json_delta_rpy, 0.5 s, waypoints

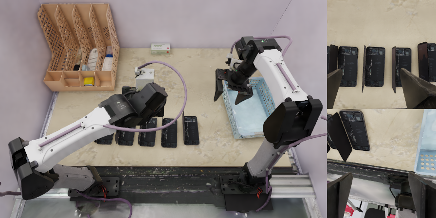R 304 -232 185, 1 23 -97, -6 -97 -23, 88. L 256 91 225, 76 -3 -65, -4 -100 0, 88. Camera -111 33 859, 48 -1 -88, -2 -100 1

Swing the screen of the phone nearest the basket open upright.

{"right": {"position": {"x": -0.3, "y": 0.0, "z": -0.4}, "grip": 1.00}, "left": {"position": {"x": -6.0, "y": 3.6, "z": -3.2}, "rotation": {"roll": 0.1, "pitch": 2.0, "yaw": -1.8}, "grip": 1.00}}
